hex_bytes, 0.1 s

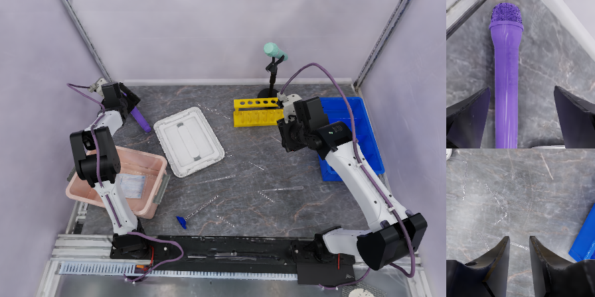R 176 741 449, -25 77 59, 92 0 40, 23. L -428 877 728, -27 56 79, 72 -42 55, 69. Camera 967, -3 87 50, 100 4 0

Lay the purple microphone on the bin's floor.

8058007FD800800800B9180080080080080080033B
